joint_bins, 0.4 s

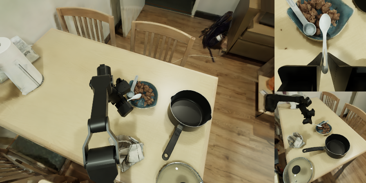R joints 30 130 108 -60 20 60, 437 187 101, 29 -22 -93, -53 -85 3, 8. Camera 153 0 765, 48 18 -86, 37 -93 1

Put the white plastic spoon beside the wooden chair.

151 118 116 157 122 78 8
